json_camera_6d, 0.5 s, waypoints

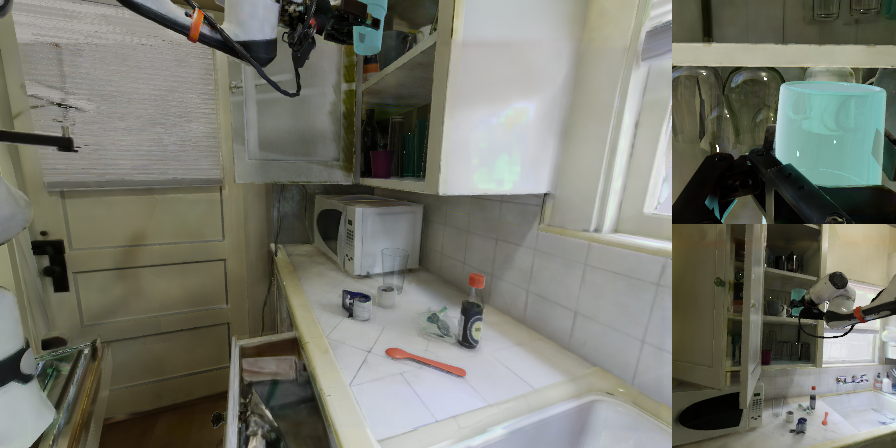R 83 -459 652, 94 7 33, -31 -19 93, 71. Camera 386, 1 -98 -19
{"arm": {"position": [0.083, -0.459, 0.652], "rotation": [-0.128, 0.979, 0.157, -0.311, -0.190, 0.931], "gripper": 0.071}}

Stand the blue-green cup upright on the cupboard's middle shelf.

{"arm": {"position": [0.155, -0.466, 0.671], "rotation": [-0.132, 0.979, 0.158, -0.310, -0.192, 0.931], "gripper": 0.030}}
